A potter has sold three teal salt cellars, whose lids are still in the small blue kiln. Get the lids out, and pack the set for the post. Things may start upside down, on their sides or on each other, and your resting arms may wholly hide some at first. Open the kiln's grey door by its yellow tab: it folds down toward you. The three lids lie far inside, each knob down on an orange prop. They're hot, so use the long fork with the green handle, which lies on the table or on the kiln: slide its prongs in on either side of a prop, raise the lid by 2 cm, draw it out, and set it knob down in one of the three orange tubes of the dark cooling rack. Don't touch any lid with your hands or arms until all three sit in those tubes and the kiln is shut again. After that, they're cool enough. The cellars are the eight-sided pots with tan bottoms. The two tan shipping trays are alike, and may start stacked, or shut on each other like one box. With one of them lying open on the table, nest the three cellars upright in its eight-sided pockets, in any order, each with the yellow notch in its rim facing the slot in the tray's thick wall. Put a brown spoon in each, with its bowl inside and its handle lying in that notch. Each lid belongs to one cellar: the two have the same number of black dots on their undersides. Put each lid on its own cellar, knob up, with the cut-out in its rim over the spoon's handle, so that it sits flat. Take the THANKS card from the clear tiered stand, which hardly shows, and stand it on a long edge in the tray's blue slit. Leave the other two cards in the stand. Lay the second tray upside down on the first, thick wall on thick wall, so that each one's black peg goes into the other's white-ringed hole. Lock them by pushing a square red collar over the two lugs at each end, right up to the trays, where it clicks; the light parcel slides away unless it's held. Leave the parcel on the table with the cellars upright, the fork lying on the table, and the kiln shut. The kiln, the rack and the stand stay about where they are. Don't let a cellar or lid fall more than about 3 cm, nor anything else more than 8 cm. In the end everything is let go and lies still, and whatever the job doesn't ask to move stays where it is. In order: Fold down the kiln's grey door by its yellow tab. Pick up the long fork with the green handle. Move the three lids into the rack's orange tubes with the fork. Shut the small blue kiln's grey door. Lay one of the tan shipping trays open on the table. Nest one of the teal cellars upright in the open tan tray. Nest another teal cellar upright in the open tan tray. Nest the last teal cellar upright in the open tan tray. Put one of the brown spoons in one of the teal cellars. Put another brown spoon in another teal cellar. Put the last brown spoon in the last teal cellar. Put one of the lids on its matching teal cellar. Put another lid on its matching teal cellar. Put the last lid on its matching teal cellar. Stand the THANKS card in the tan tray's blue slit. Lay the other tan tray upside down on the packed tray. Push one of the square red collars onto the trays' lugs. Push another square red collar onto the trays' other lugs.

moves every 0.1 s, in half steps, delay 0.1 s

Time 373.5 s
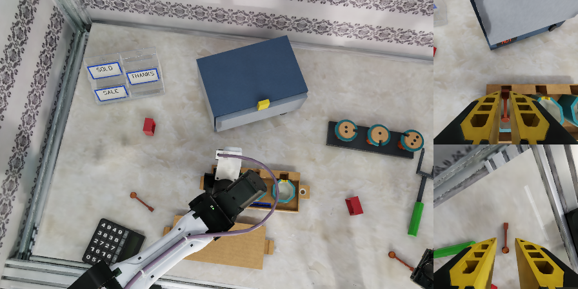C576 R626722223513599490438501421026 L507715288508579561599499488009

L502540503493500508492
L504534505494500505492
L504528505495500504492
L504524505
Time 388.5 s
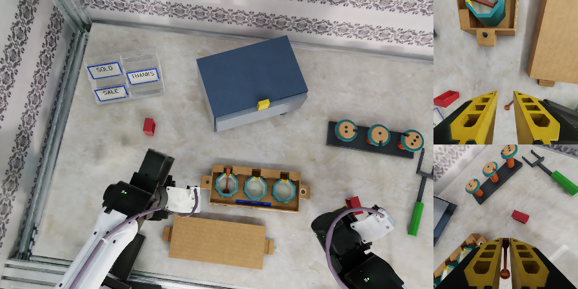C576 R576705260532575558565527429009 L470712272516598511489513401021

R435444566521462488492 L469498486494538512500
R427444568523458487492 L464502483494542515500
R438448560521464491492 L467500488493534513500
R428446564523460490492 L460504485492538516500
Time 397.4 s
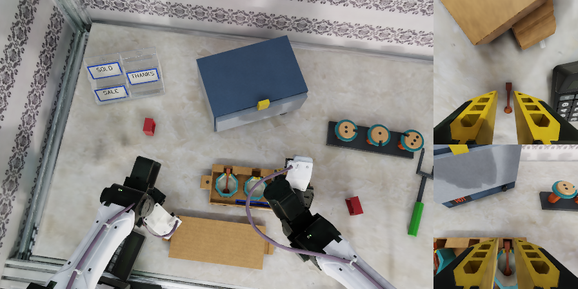C576 R545712286508569572599503486021 L456729267500600501439501421021

R503482495 L502522493
R503482495 L502520493
R502484496 L502520493
R502490499 L502520493
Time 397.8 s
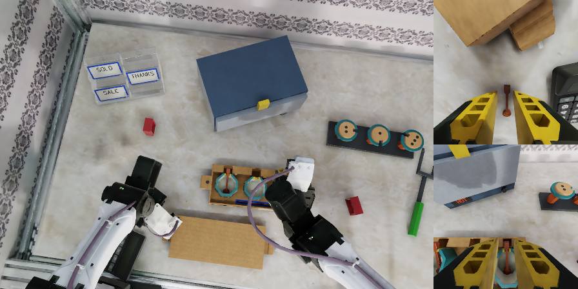C576 R546709286508568573599504486021 L456730267500600500439500421021

L502518493
L501512494
L501508494
L499504496
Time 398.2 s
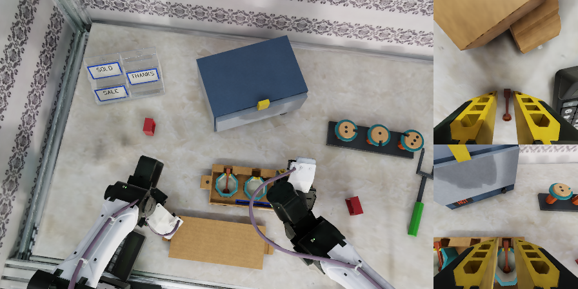C576 R546709285508568573599504486021 L456732266500600499439499421021

hold
hold
hold
L499500498500500500479
L499500498500500500479
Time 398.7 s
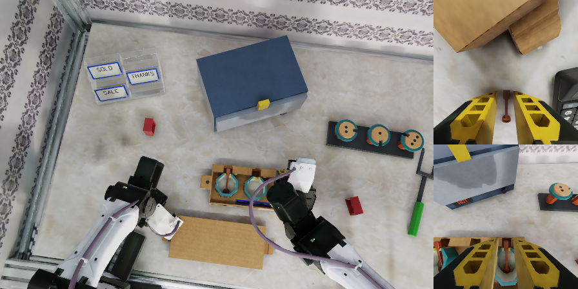C576 R546709285508568573599504486021 L456732266499600499439498421009

L499500498500500500492
L499500498500500500492
L499500498500500500492
R522506505488510504540 L499488498506498498492
R544512511476520509540 L498478497512498496492
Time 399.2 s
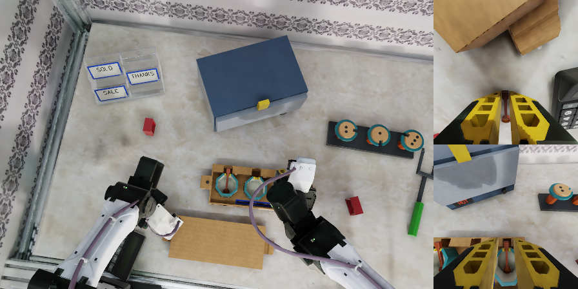C576 R546709286508567573599505485041 L456732266499600499439499421009

R564510523469530512540 L502454493518492491492
R564504533464534516522 L509430495524486486492
R558514531461532515512 L526418507519472482492
R556526522457530516500 L541418506509462480492
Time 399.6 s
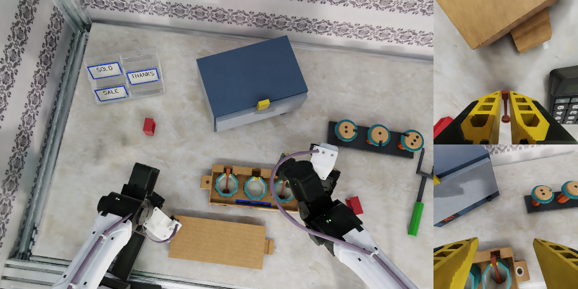C576 R559705294516574566593510465083 L457725266504599511444511418009

R538534503460520511500 L539438505499468483492
R538532503460522511500 L552444517503462478492
R545528508460524514500 L561450523506456472492
R556524519457532516500 L571452525505450468492
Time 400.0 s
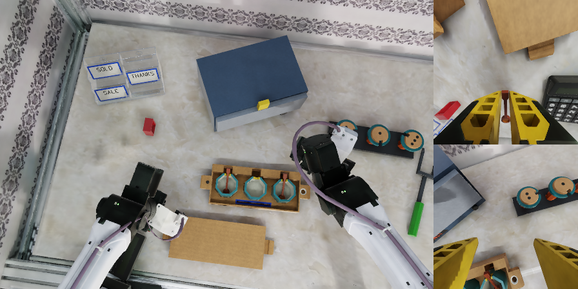C576 R567705299520582553587511451083 L462719267507599513459514410009

R567522521455536518500 L576450532507446464492
R564524516454534519500 L578450538509444463492
R557526511454532519500 L579450539509444463492
R532530492460522514500 L564456536508458468492
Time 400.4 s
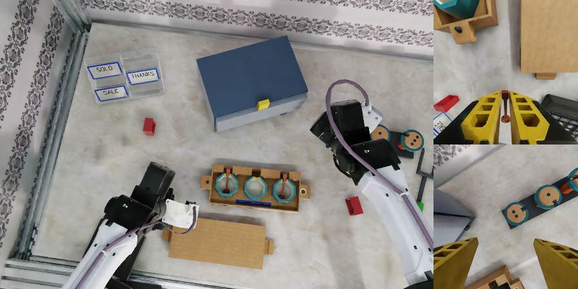C576 R580702309522589540574512434083 L470716268513598516485518403009

R526540495462518513500 L565456540508458468492
R524550501463516511500 L569454542510454467492
R519558511470512511500 L579450545511450466492
R517568505475510507500 L584446548514448463492
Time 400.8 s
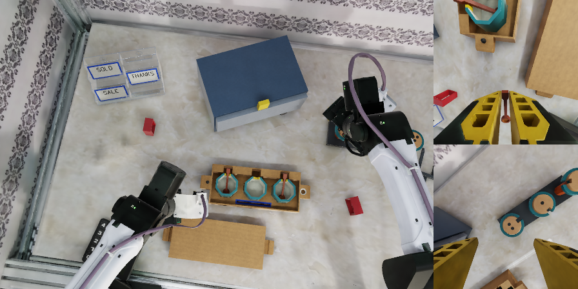C576 R586704316522592532567510426083 L477714270518596520507519402009

R504560486477504506500 L581444551514446463492
R492542486481500505500 L578444553514444463492
R487530487484500505500 L576442554516442465492
R487526487484500505500 L577440556516440465492
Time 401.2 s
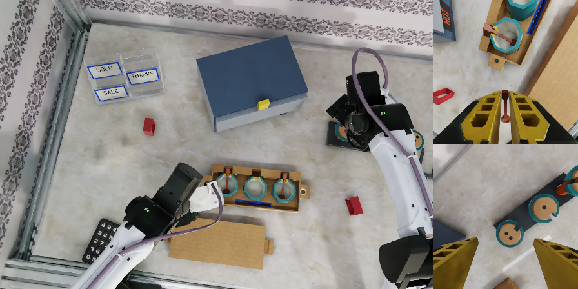C576 R588708316522593528565507424083 L487711272524594526532518407009

R489530486484500505500 L577438556517440464492
R488534482484498505500 L576438557517440464492
R489534480484498505500 L574438559517440464492
R492520486490498503500 L574436559517440464492
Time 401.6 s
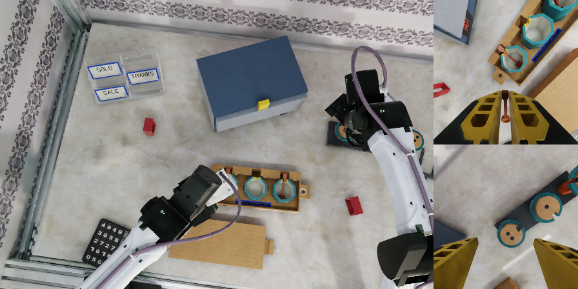C576 R588710315521595525565506424083 L495708275525591534557515419009

R495510491493500501500 L576434557519440462492
R498500497 L575434556519440462492
R498496501 L576434554519440462492
R500494503 L575434556519440462492
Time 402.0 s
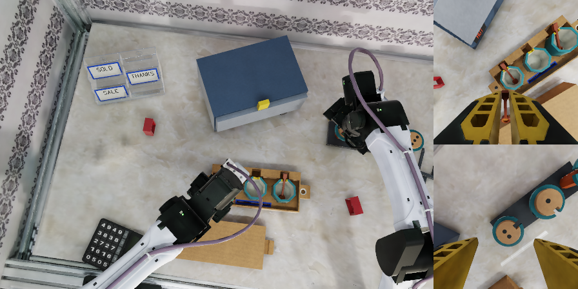C576 R587712314520596521565503424083 L504705278524587542577510437009

R500496503 L573432554519440462492
R501496502 L571432551519440462492
R501498502 L571432551519440462492
L572434550519440462492
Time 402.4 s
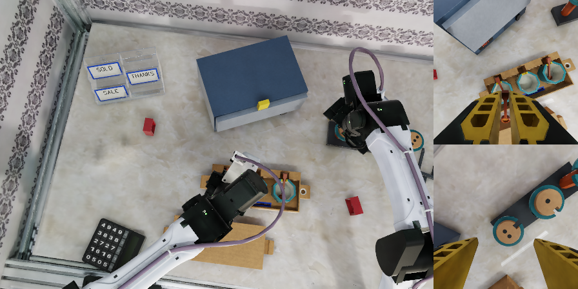C576 R587711314520596521564503424083 L514701282522583551591502459009

L571454548517444464492
L565472543514448466492
L544482536513460474492
L533488532514472482492
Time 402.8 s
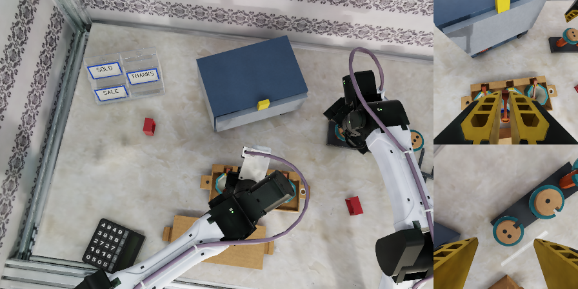C576 R587711314520596521564503424083 L523702285517580557598493480009

L529486530513482487492
L531486529514490489492
L532486528513494490492
L531478526514494489492
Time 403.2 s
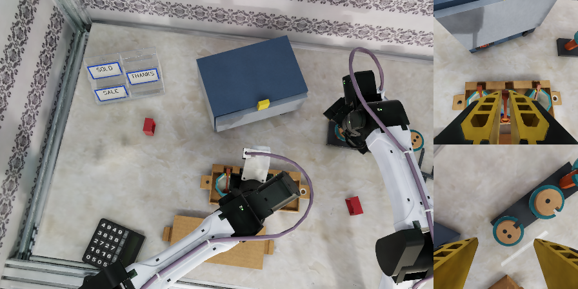C576 R587711314520596521564503424083 L523706285514581558599494485009

L530476525513496490492
L527478525513496490492
L527480525512496493492
L527482525512498493492
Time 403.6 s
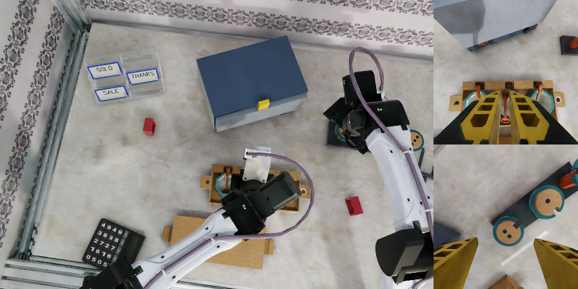C576 R587711314520596521564503424083 L523708285513581557599495486009

L527484525511498494492
L527476525512498493492
L527470525514498492492
L527466525513498490492
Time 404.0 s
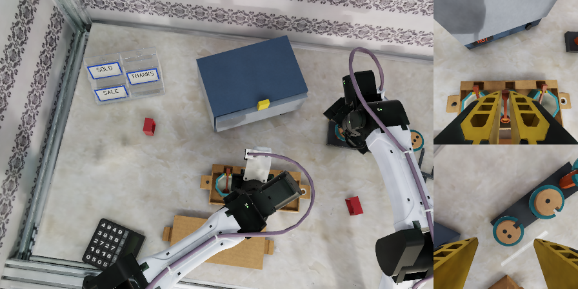C576 R587711314520596521564503424083 L523710285511582556599496486009

L527464525514498489492
L527466525514498489492
L526466523513498490492
L522470521511498491492
L515480516509498495492
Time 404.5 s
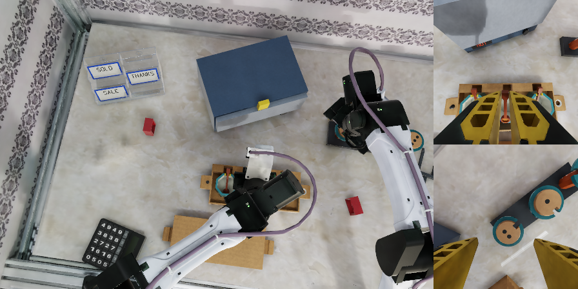C576 R587711314521596521564503424083 L526707288514580559599493486009

L506492508
hold
hold
hold
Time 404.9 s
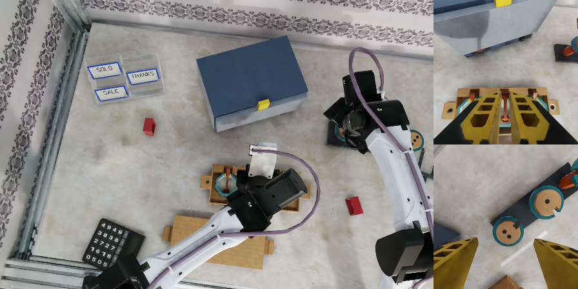C576 R587711314521596521564503424083 L527706289514578561599493487009

hold
L502508496
L502516493497502502492
L504522492497502505492
L503528490495502507492
L501528492495502507492
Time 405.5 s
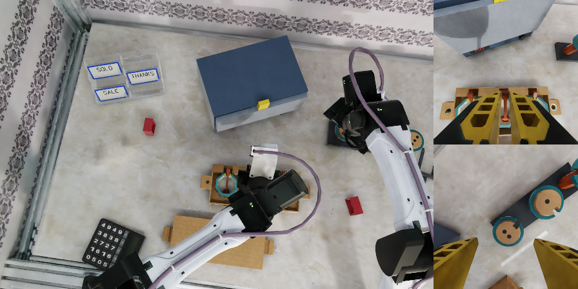C576 R587711314521596521564503424083 L528708288513579560599495486009

L501526492497502505492
L501524494497502505492
L501526494497502505492
L499530496495502507492
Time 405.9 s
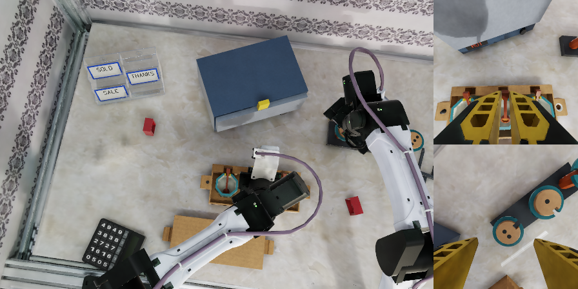C576 R587711314521596521564503424083 L528712287511580559599497485009

L499530496495502507492
L500528497495500507492
L500524497497500505492
L500516497
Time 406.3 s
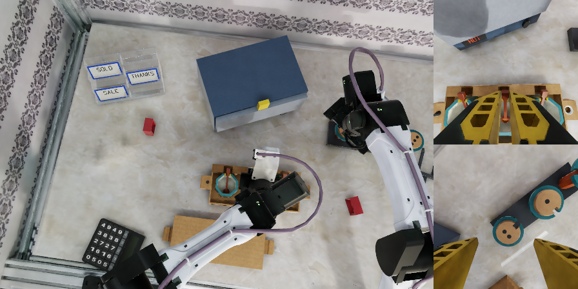C576 R587711314521596521564503424083 L528716287509581558599500485009

L498514497
L498514497497500502492
L496520498497500505492
L496524498495500507492
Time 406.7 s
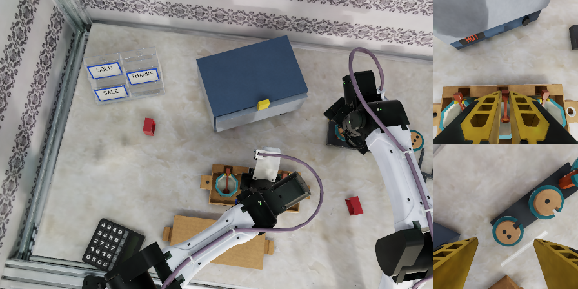C576 R587712314521596521564503424083 L528717287508582557599500485009

L498518497497500505492
L495512497
L493512495
L493512495
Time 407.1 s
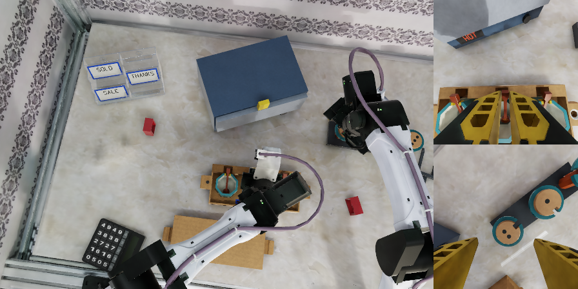C576 R587712314521596521564503424083 L529718287508582557599501485009

L493512495
L493512495
L493512495
L493512495
L493510495
L493508495
L492508496
L492508496
L493508495
L493508495
L492508496
L495508497
L495508497
L495506497
L496506498
L496506498
L496506498
L496506498
L496506498
L496506498
L496506498
L496506498
L496506498
L496506498
L496498498
L496490498499500498492
L494484499500500497492
L493476498502500496492
L489468499502500493492
L484460500504500492492
L490460500504500492492
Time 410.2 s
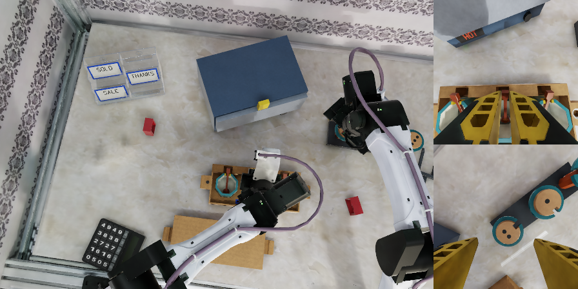C576 R587712314521596521564503424083 L527720286506582556599502485009

L501452504504500489492
L506446508506500488492
L506446508506500488492
L506446508506500488492
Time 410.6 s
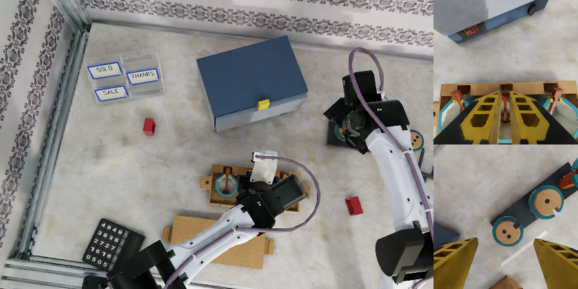C576 R587712314521596521564503424083 L526720286506583556599503485009

L506446508506500488492
L509446508507500487492
L510450510507500487492
L512464509507500489492
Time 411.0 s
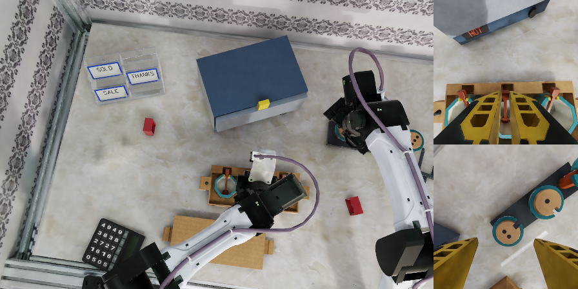C576 R587712314521596521564503424083 L525716286507582556599501485009

L511482507505500493492
L511494507
L511496507
L511496507
L509496505
L509496505
L509496505
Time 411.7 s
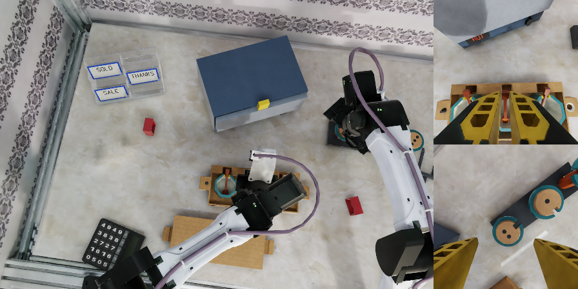C576 R587712314521596521564503424083 L526714286509582557599500485009

L508496504
L505498503
L504500502
hold
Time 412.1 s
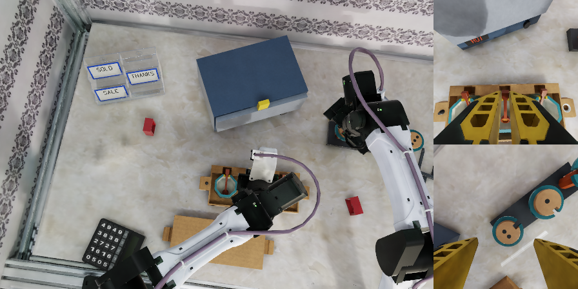C576 R587712314521596521564503424083 L527714286510581558599498485009

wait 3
L498504501
L497508500
L497514500498500504492
L496518498
L493522498498500507492
L495528497496500508492
L496532498496500508492
L494534499496500508492
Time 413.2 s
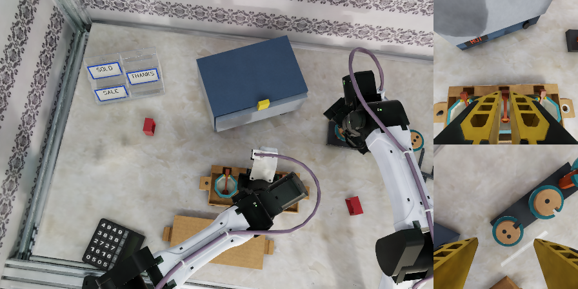C576 R587712314521596521564503424083 L527715287509581558599499485009

L494530499496500508492
L496528498496500508492
L499530498496500508492
L496526498498500507492
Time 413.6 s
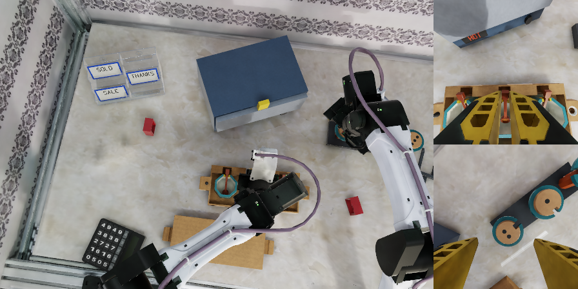C576 R587712314521596521564503424083 L527717287508582557599500485009

L493522498498500507492
L493516498
L493516498
L493516498
L493516498
L493516498
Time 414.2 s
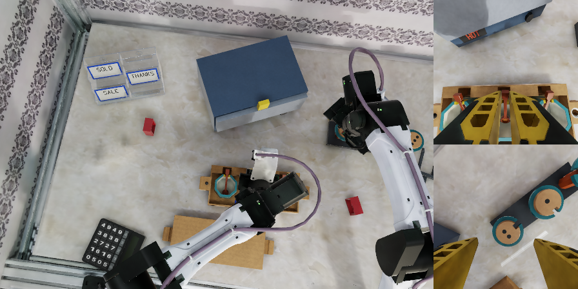C576 R587712314521596521564503424083 L527718287507582556599501485009

L494512499
L494508499
L494504499
L494502499
